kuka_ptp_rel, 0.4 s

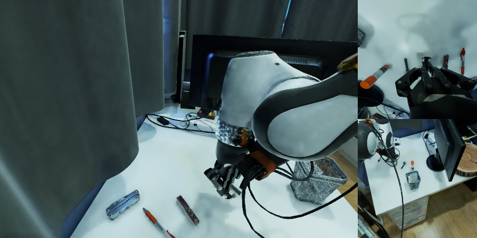R joints 31 46 5 -94 -5 139 29, 559 393 68, 0 0 -100, -18 98 0, 16. Camera 298 627 448, 83 -31 -47, -33 -94 4

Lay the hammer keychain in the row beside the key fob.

PTP_REL {A1 0.36, A2 2.56, A3 -0.36, A4 0.94, A5 -0.29, A6 1.77, A7 0.68}
GRIP(0.3)
